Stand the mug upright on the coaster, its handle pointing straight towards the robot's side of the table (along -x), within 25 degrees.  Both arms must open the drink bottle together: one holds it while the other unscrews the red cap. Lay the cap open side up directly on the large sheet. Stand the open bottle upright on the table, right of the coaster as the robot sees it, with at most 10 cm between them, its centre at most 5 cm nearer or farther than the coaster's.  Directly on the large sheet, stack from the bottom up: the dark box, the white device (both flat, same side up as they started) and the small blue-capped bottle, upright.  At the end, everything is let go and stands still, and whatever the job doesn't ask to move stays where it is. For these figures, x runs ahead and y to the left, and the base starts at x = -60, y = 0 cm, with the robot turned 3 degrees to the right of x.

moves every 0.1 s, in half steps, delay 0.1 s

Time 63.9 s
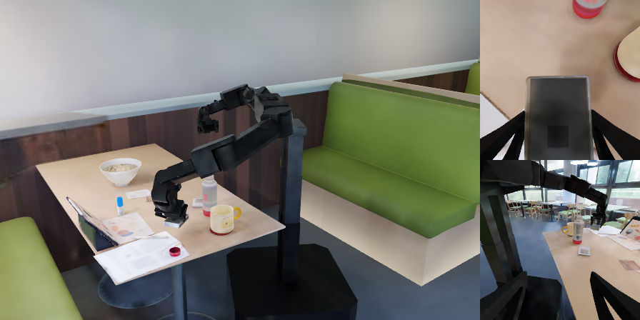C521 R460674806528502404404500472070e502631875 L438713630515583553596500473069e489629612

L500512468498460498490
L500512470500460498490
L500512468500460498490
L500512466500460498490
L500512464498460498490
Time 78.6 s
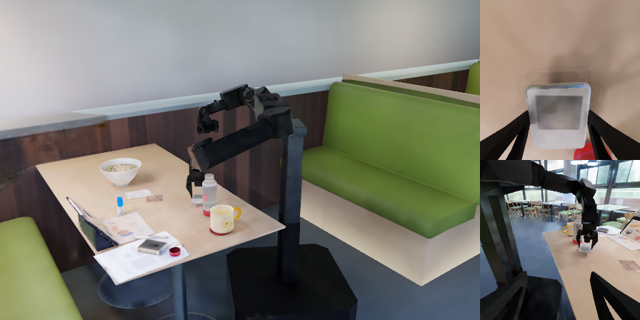C521 R460674806529502404404500471071e502631875 L453724703500600503600500503063e467638634

L500488498
L498488498
L498492498
L498496498
hold
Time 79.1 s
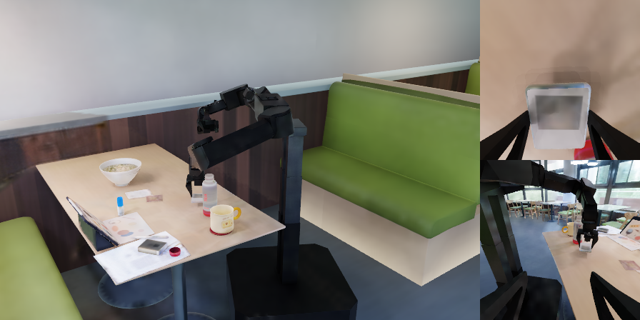C521 R460674806529502404404500471071e502631875 L453723703499600503600500503063e467637634

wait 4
L495480495500496500490
L489462493500492500490
L466458480502490502490
L453466470502488502490
L443482453500482502490
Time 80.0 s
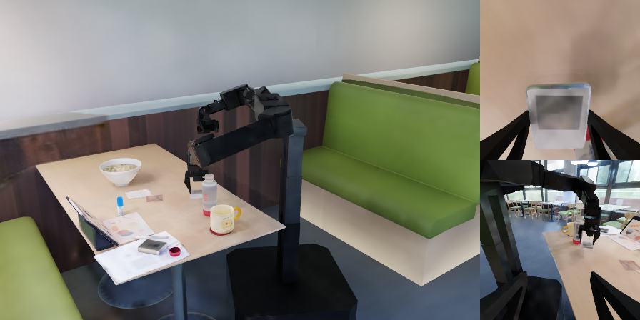C521 R460674806529502404404500471071e502631875 L451716701501600504600499506063e469633631

L439490442498480504490
L441496436498476504490
L445496437500474502490e526502473
L450498433500472502490e526506471
L454502432500470500490
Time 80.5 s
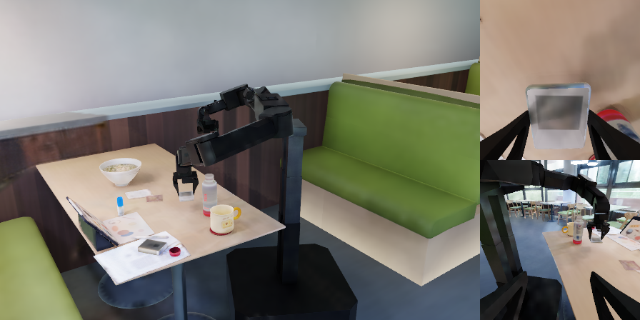C521 R460674806529502404404500471071e502631875 L438713688498600504597501523063e474629626

L466510431500468498490
L466508431500466500490
L471508428500464498490
L471510426498462498490
L473510424498460500490
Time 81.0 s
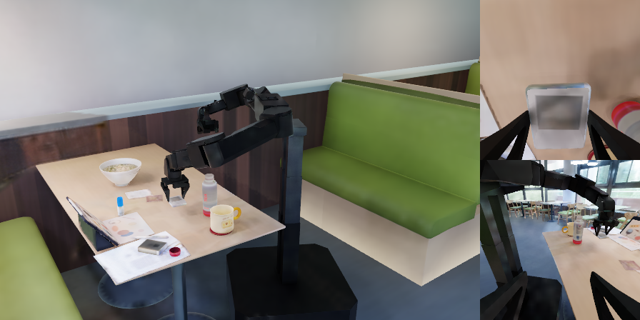C521 R460674806529502404404500471071e502631875 L430713672498600504587500548063e480629620

L477510427500460498490e527518477
L481510425500462498490e527520477
L481510425500460498490
L483508423498462498490
L484508421498464500490
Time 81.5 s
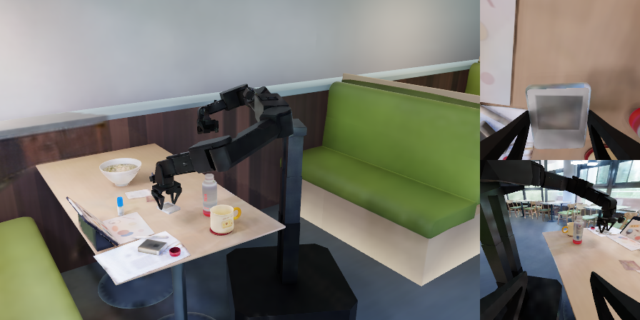C521 R460674806529502404404500471071e502631875 L424712655496600503567501574063e485630615

L488510422500466498490
L492510420500468498490
L490510418498468498490
L492508418498470498490
L492508418498474498490
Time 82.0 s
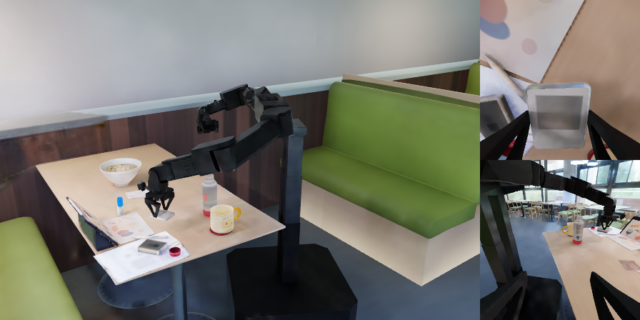C521 R460674806529502404404500471071e502631875 L420712637496600502545501589063e489630613

L496510419500476498490
L496510417500478498490
L498512415498480498490
L498512415498482498490
L500512415498482498490
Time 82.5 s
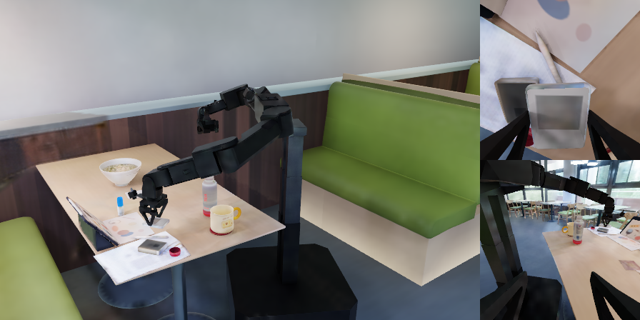C521 R460674806529502404404500471071e502631875 L418711620495600501531500595063e491630612

L502518418498486498490
L503520428500492498490
L502520452498494498490
L499530474498494498490
L497540494
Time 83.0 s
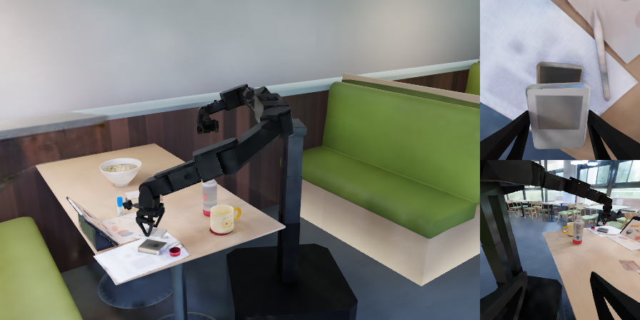C521 R460674806529502404404500471071e502631875 L418712603495600500523501597063e490632612

L500540502
L501536504e489526509
L499532506
L499536510
L497526510
